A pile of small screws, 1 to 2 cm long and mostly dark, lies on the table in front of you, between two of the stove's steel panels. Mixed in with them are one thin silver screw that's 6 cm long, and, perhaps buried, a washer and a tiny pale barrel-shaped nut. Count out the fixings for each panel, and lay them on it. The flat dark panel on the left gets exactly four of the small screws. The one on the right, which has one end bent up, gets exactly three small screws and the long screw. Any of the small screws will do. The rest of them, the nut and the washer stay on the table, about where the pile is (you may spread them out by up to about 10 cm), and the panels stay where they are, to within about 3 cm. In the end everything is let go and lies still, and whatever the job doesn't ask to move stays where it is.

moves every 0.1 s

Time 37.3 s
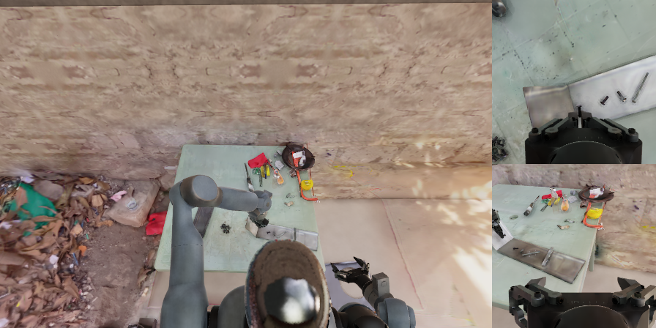C550 R596770345480559578598504522104e590720198 L516804396505599510586501449005e455664360

L521524497500488498496
L513514500500493499496e493530503
L508510500e485530502
L508510499500497499496
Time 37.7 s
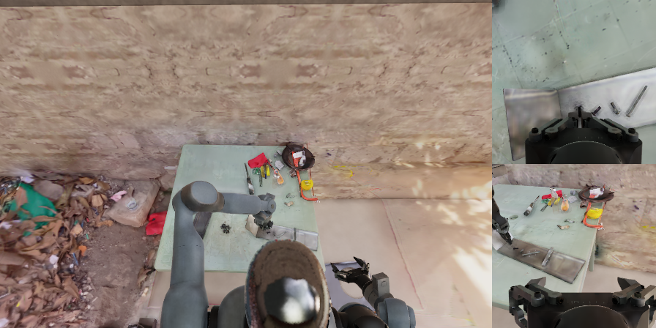C550 R596770345480559578598504522104e590720198 L521810397505599511590500457005e454675361

L507507497500498499514
L503503498500499500506e489518500
L501497500e484517499
L501495497
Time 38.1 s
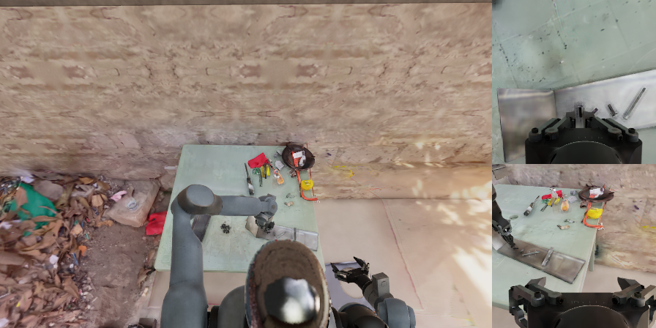C550 R596770345480559578598504522104e590720198 L522810396505599512591500458011e451680361

L499483499
L497473499
L498480501e485497498
L501493499e489506499
